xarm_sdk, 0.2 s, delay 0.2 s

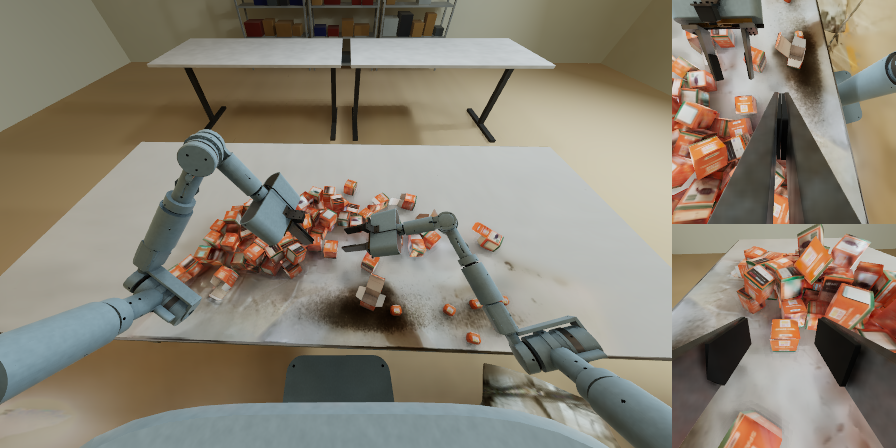R 562 -36 108, 12 87 -49, 99 -13 0, 66. L 480 84 236, -12 -49 -87, -97 23 0, 0. Base. Camera 170 2 717, 60 0 -80, 0 -100 -1
right.set_servo_cartesian([562.4, -35.7, 107.7, -179.9, -61.0, 82.2])
right.set_gripper_position(640)
left.set_servo_cartesian([479.7, 83.9, 235.8, 179.9, -30.1, -103.0])
left.set_gripper_position(0)
base.move(0.0, 0.0, 0.0)

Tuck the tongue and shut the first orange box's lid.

right.set_servo_cartesian([565.9, -39.1, 110.3, -180.0, -60.9, 81.8])
right.set_gripper_position(636)
left.set_servo_cartesian([479.7, 84.0, 235.7, 179.9, -30.1, -103.0])
